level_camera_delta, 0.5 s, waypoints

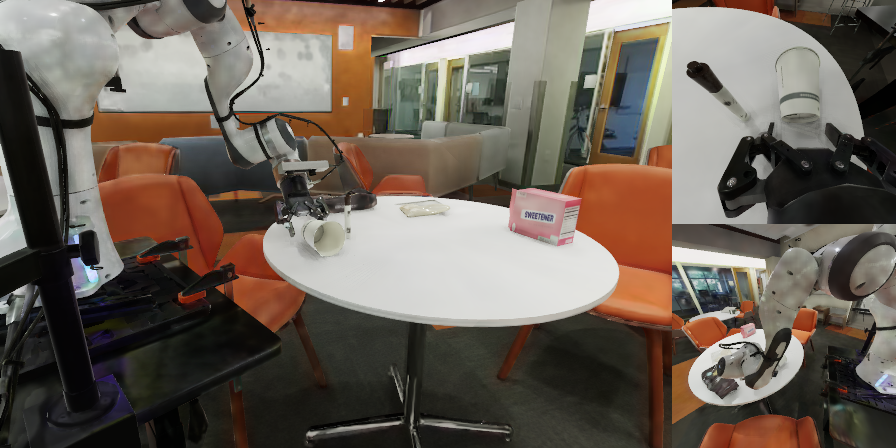R -70 345 996, 32 71 -63, -89 -1 -46, 88. Camera 366, 0 30 95, 100 0 0

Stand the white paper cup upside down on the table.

R502503499501500498501
